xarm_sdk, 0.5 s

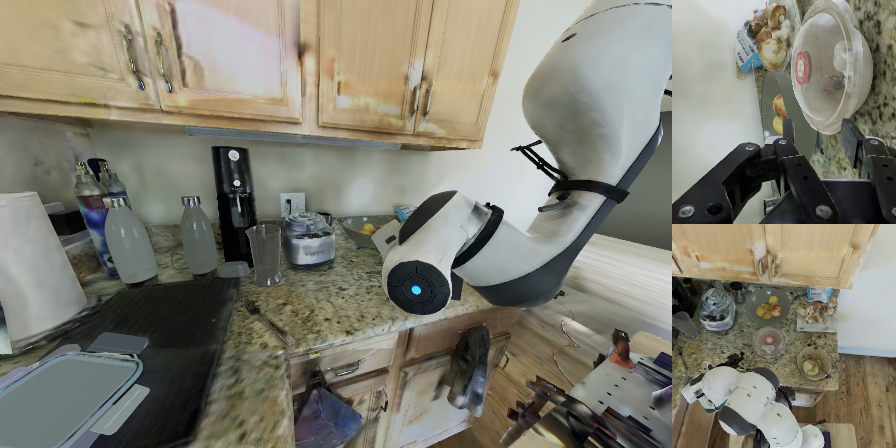R 458 266 155, 70 -65 -29, -21 19 -96, 41. Camera 83 654 392, 87 -38 -31, -38 -92 4
arm.set_servo_cartesian([458.3, 266.2, 155.0, -106.6, -0.3, -132.8])
arm.set_gripper_position(397)

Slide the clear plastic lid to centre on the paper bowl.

arm.set_servo_cartesian([457.5, 261.9, 149.6, -108.0, -0.3, -133.9])
arm.set_gripper_position(402)
